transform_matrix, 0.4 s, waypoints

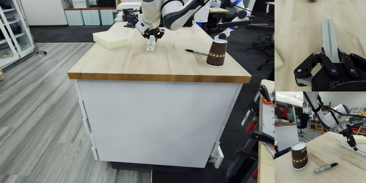R 757 -240 41, 29 -62 -73, -92 -40 -2, 38. Camera 276 635 332, 47 -67 -57, -83 -56 -2
matrix: 0.284 -0.915 0.286 0.757 -0.672 -0.402 -0.621 -0.240 0.684 -0.016 -0.730 0.041; gripper: 0.038

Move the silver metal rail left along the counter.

matrix: 0.261 -0.929 0.264 0.695 -0.656 -0.371 -0.657 -0.143 0.708 -0.001 -0.706 0.054; gripper: 0.000
